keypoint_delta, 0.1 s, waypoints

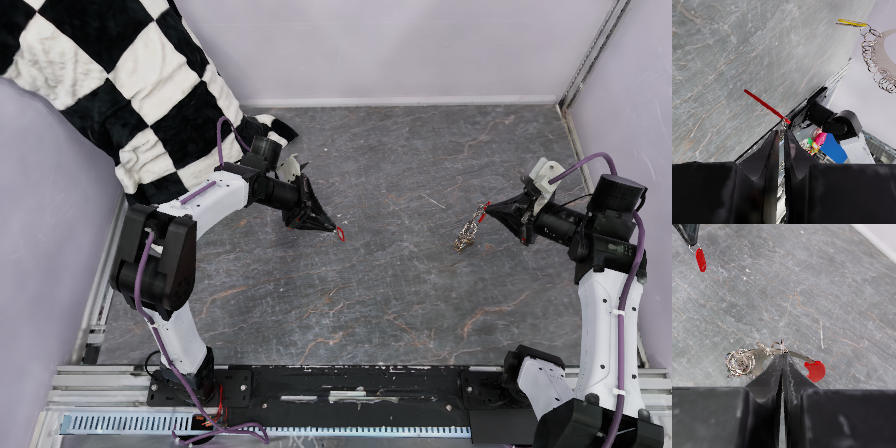R 257 710 426, -74 26 62, 61 -12 78, 1. L -39 842 475, 78 62 5, 60 -78 17, 3. Camera 963, -3 87 49, 100 3 0

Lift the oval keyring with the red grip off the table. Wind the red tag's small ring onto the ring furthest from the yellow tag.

R498499500503501504497503496 L490473471497482556510476549
